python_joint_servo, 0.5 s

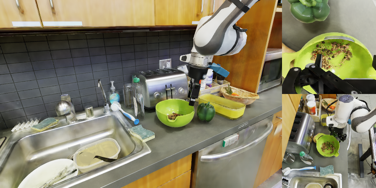R joints -3 -10 15 -150 14 148 -49, 442 110 130, 10 12 -99, -75 66 1, 87. Camera -4 573 403, 85 -41 -34, -45 -89 -6
arm.servo_j([-0.046, -0.172, 0.269, -2.622, 0.249, 2.580, -0.848])
arm.gripper.move(0.087)

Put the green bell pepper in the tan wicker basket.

arm.servo_j([-0.081, -0.204, 0.143, -2.668, 0.285, 2.576, -1.075])
